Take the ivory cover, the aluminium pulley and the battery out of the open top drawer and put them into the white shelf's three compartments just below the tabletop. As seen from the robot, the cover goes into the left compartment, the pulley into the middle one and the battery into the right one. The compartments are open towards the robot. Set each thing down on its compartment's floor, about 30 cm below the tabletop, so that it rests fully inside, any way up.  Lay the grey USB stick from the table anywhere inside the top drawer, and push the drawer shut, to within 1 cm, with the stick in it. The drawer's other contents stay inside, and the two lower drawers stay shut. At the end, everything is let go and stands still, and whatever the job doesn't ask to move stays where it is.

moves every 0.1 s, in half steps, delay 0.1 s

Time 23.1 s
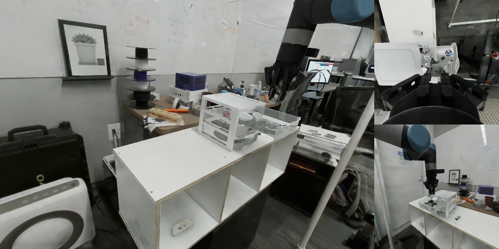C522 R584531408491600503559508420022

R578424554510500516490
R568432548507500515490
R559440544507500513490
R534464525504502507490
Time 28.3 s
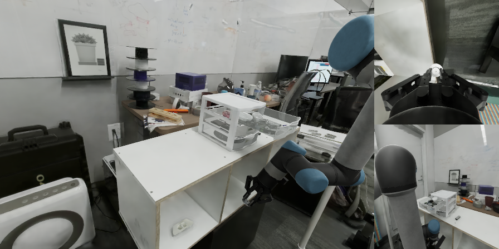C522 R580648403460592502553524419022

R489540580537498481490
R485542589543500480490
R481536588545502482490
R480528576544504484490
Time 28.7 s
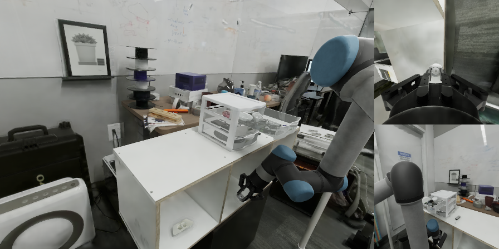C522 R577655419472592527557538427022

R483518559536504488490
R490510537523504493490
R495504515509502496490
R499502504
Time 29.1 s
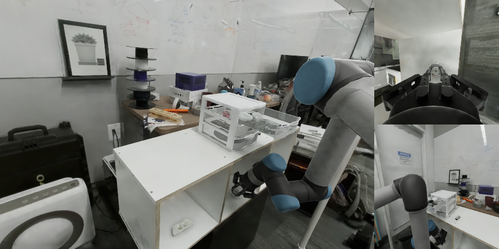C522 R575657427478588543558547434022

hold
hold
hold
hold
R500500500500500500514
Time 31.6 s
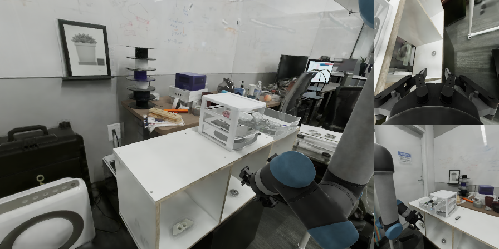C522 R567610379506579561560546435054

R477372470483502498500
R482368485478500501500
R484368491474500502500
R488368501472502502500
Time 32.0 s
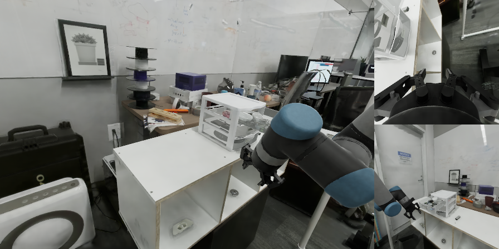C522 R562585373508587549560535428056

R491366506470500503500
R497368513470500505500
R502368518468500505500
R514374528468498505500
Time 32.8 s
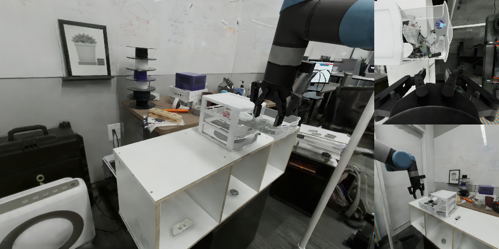C522 R568542383503599510561506421056

R563434560477492507500
R537464537489494505500
R516484517
hold
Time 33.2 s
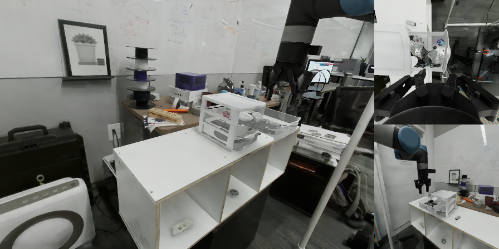C522 R576534391500600500564500423056

hold
hold
R498522502491500498500
R493578506470500494500
R489626507453500490500
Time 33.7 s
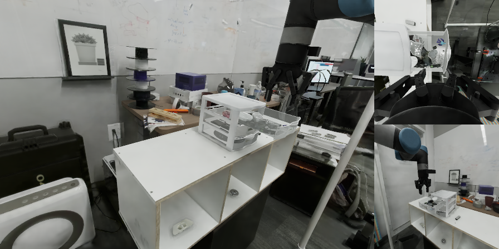C522 R576537391501600496564497424056

R491618504457500491500
R496564501478498495500
R500518502494500499500
hold
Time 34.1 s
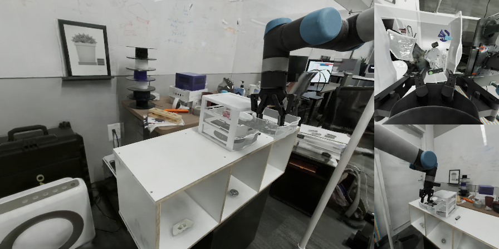C522 R574554391505597475564478427056

hold
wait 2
R500508498500498500500
R499516496
R501520496
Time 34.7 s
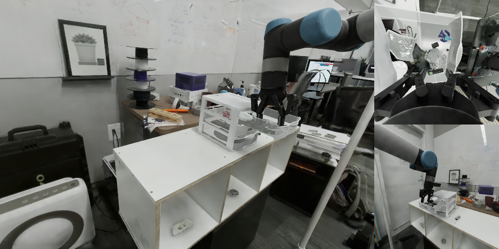C522 R575555391505597475565478427056

R501518496
R500512498505500503500
R498510498508500506500
R498506498508500506500
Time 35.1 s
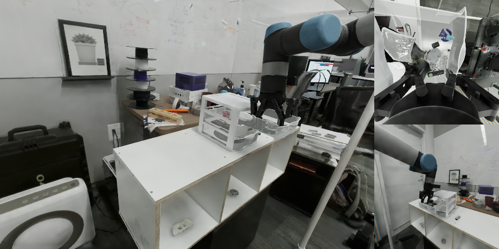C522 R574557391503597478565481426056

hold
hold
hold
R502500498502500502500
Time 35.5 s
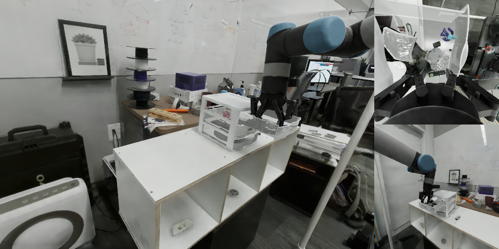C522 R574558391502598479565483426056

hold
hold
R500500502
R500500502502500502500
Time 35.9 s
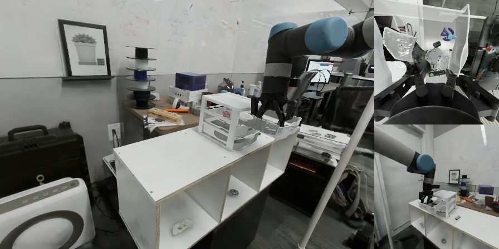C522 R574558391502598480565484426056

hold
hold
R498500500502500502500
hold
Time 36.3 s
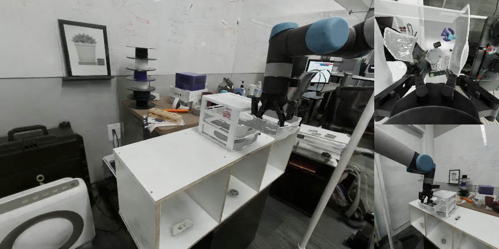C522 R574558391501598481565485426056

hold
R500500500500500500460
R500500500500500500460
R500500500500500500460
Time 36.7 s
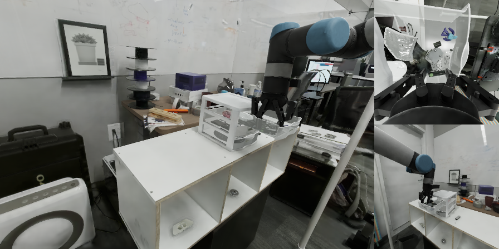C522 R574558391500598481565486426046

R500500500500500500460
R500500500500500500460
R500500500500500500460
hold
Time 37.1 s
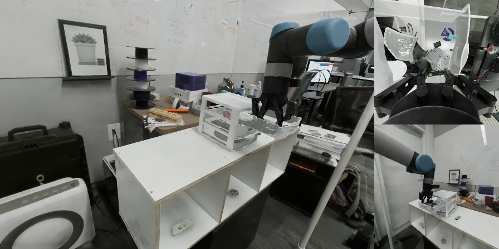C522 R574558391500598481565486426046

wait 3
R500480500
R500460500
R507424505502498502490
R514400509505496503490
R543396525514488509490
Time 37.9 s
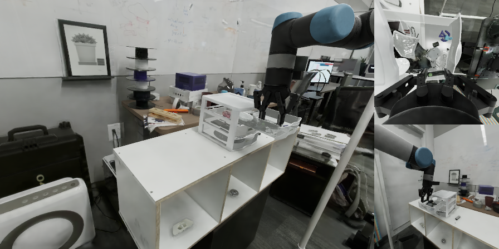C522 R575546391500598482566486426046

R568408536523480513490
R586418546529476518490
R588420546529474518490
R579430544526478517490
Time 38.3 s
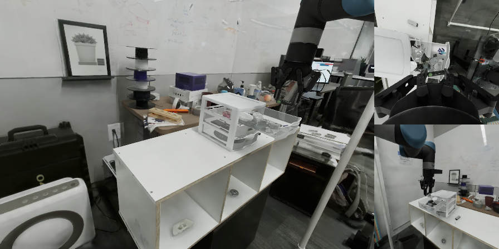C522 R589530399492600497576504435046

R570440538523480513490
R540466522514488507490
R516486507507494503490
hold
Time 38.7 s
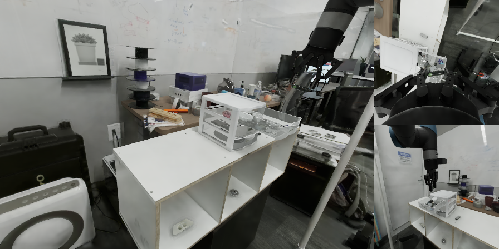C522 R598523404486599506581515444046

hold
hold
hold
R504508507
R515534531
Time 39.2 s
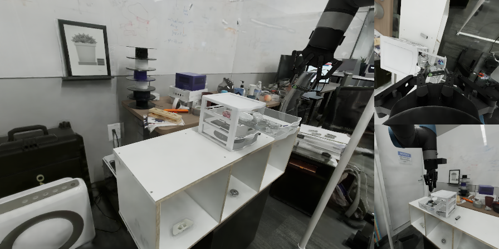C522 R598523404486599506581515444046

R532576562500498500490
R553620591500496500490
R575656606500494502490
R594686610500492502490
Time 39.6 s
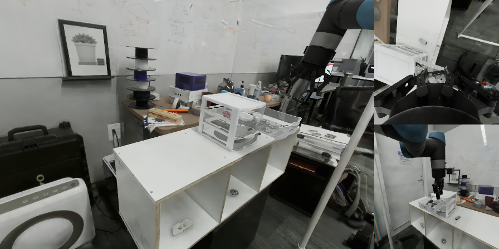C522 R606541418486599507582516446046

R611714600500492502490
R621732582500492502490
R628740557500492502490
R628738533502492502490
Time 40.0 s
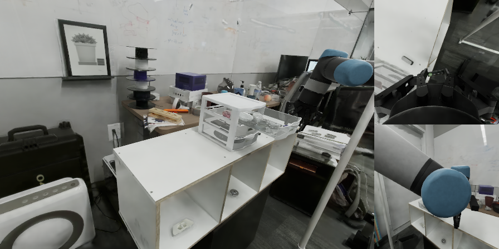C522 R628582435484598507585517450046

R620730506502492502490
R608712486502492502490
R588686472500494502490
R570652466500494502490
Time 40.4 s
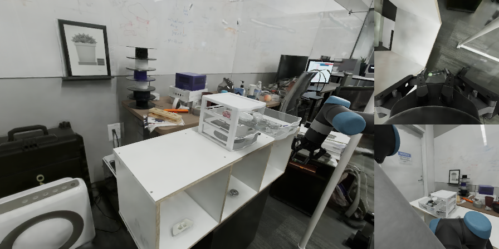C522 R648620434483598508587519455046

R550614466
R531570475
R513532487
R503510495
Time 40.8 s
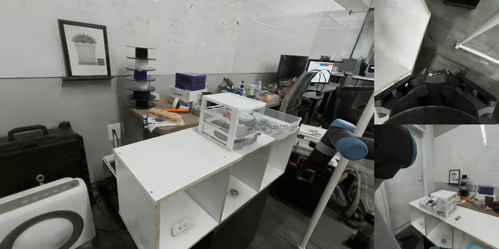C522 R655635430482598508588519457046

R500506498
R500506498
hold
hold
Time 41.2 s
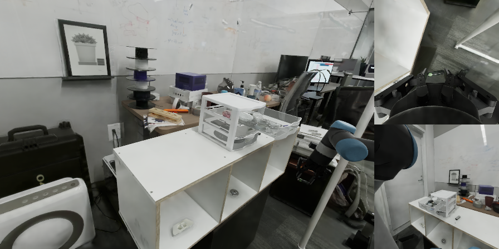C522 R655636429482598508588519457046

hold
R497506513504496499490
R483520545513486495490
R462540584526472490490
R436560617538460485490
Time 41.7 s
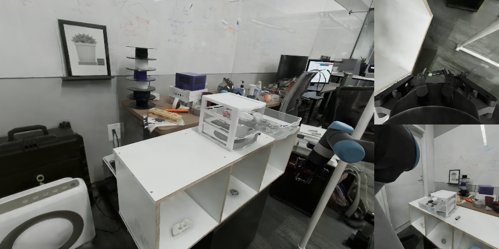C522 R652639437484598514591520465046

R410570631545452482490
R392574629547450479490
R379572611547452481490
R382564586543456482490
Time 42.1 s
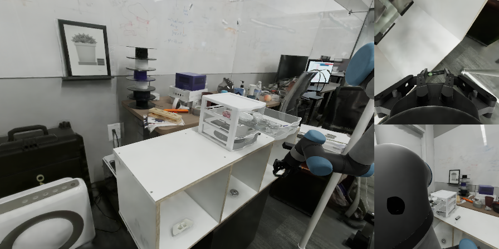C522 R634652460488592538599514499046

R398550558536464486490
R429532532523476491490
R466514514509490496490
R488504503
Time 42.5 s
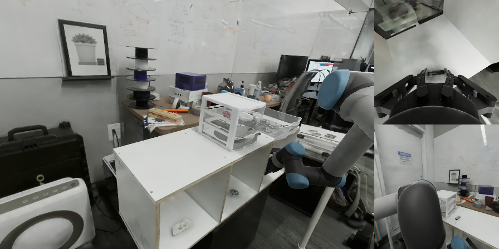C522 R621659468486585550598506517046

hold
hold
hold
hold
hold
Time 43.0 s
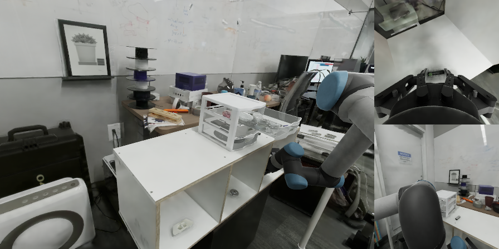C522 R620659468486585551598505518046

hold
R500498500500500500514
R500498500500500500512
R500498500500500500512
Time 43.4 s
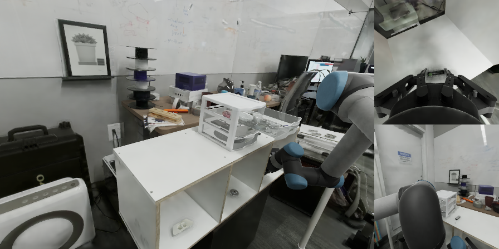C522 R620659468486585551598505518052

R500498502500500500506
hold
hold
hold
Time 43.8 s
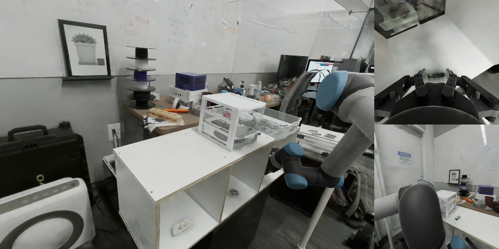C522 R620659468486585551598505518058

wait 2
R505476487
R510456471
R527442457497496515500
R543446453494490530500
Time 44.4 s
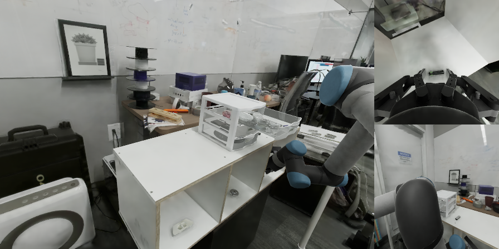C522 R622653463484585550598507519058

R552452458491486541500
R549458462490486539500
R546440457489486533490
R544418447488484527490
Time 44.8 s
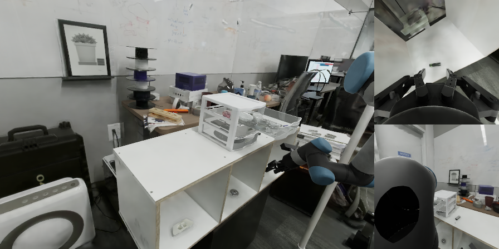C522 R630645455459581542591533526057

R531390446487486515485
R518382451487488507493
R504376456489490496489
R499376459490490492494
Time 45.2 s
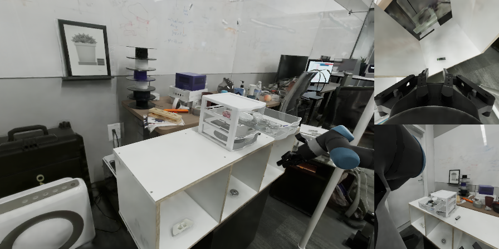C522 R634624446451581531586541530041

R492376463490490490493
R486376466487490489500
R476376475487490487500
R467376483486492485500
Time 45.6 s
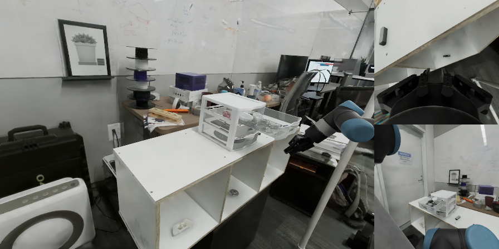C522 R632601440455587521587537532034

R451382499486494485500
R441386511486494485500
R430394526486494483500
R425398533486496483500
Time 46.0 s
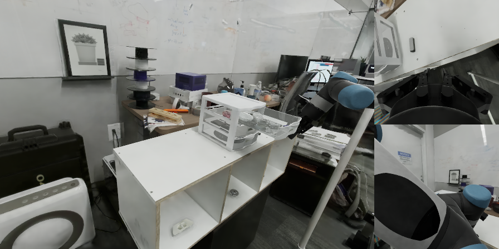C522 R622579441464592512589531533034

R419406539485498481500
R417408539485498481500
R413412540485496481500
R412416538485496481500
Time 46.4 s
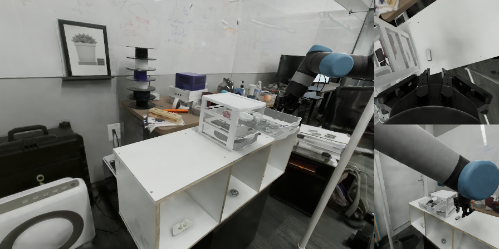C522 R606562448475597502592523532034

R415430533488498482500
R422440528488498484500
R454470516494500491500
R481492508
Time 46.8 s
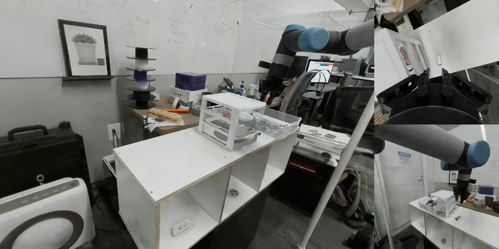C522 R592549453485599495593516532034

R500508502
R500504502
R500504500
R500504500
R500504500
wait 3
R501542504500494500500
R500630510500482500500
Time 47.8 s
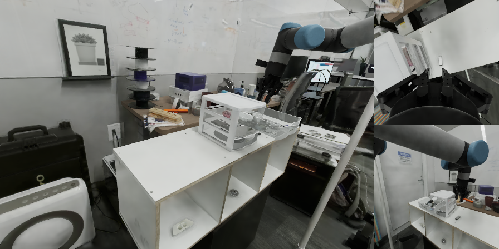C522 R593551453485599495593516533034

R501706506498472500500
R502690498498476500500
R501602494498486500500
R502528498
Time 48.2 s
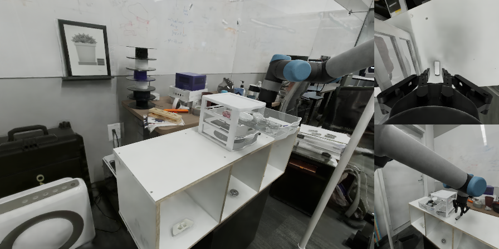C522 R593582454486599493588516545034

hold
hold
hold
R500508500
R500516498502500498500
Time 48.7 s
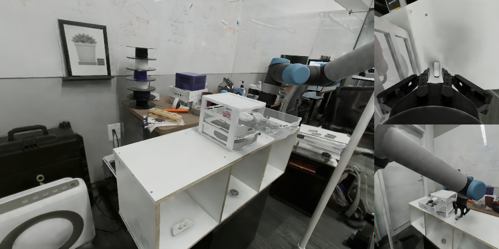C522 R593582454486599492588516546034

R500520498
R500518498
R500514500
R500510500
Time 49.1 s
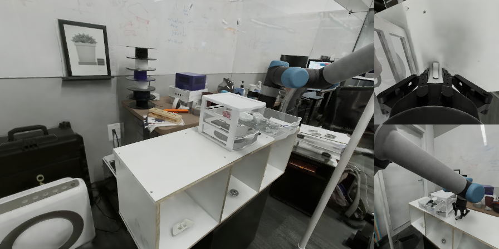C522 R593585454487599493588515546034

R500508498
R500508498
R500506498
hold
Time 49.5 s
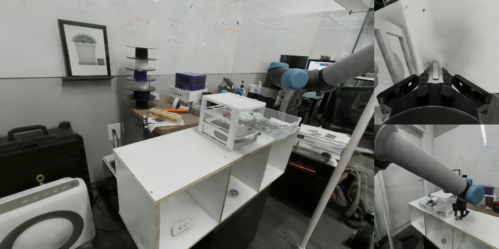C522 R593586454487599493588515546034

R500500500500500500466
R500500500500500500466
R500500500500500500467
R500500500500500500483
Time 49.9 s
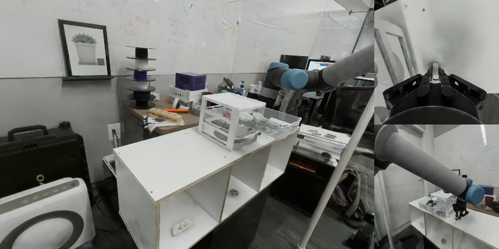C522 R593586454487599493588515546017

R500500500500500500484
R500500500500500500484
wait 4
R506472499498500502490
R513444495
R529410481497496505490
R540396467497494505490
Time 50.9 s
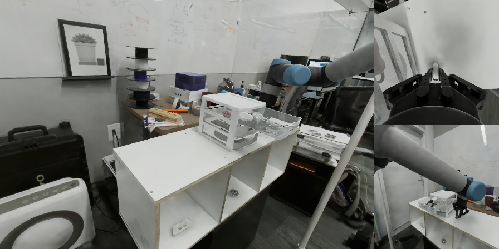C522 R595579452486599491587517546017

R542390450497492505490
R535394439498492502490
R523398427500490502490
R515402419500490502490
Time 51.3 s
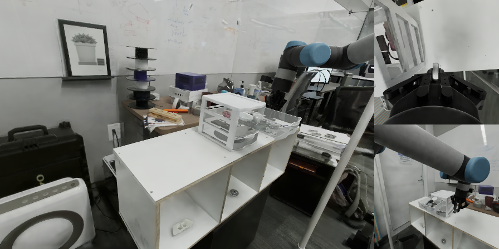C522 R601560441484598488584520550017

R499408412502490500490
R490412410502490498490
R474416410503490497490
R465420407503490497490
